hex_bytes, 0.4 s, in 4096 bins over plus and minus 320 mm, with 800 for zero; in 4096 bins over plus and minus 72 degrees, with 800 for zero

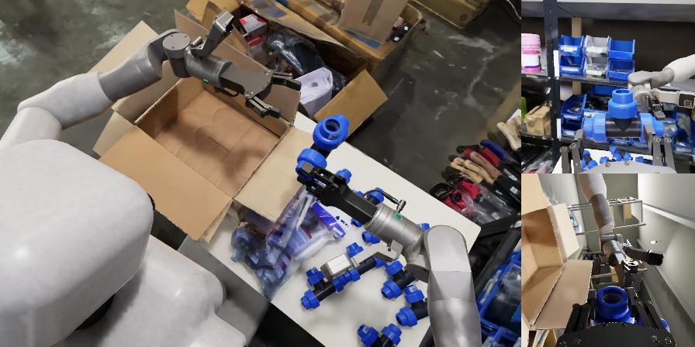R 85 556 206, -81 0 59, 5 -100 8, 38. L 48 513 343, 85 -15 -51, -53 -14 -84, 72. Camera 1058, 0 94 35, 100 0 0

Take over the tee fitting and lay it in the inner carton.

800800800800800800FFF7C38498C17BB758825000
